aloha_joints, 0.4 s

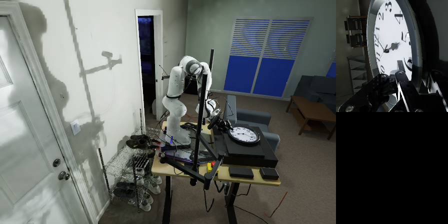R joints -144 6 -16 -158 -134 129 77, -485 -52 154, -86 29 -43, 41 -13 -90, 28. Camera -85 1192 1012, 9 -86 -50, -99 -11 1
[-2.518, 0.106, -0.287, -2.751, -2.343, 2.260, 1.345, 0.32]

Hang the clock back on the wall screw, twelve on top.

[-2.498, 0.072, -0.260, -2.803, -2.335, 2.106, 1.365, 0.00]
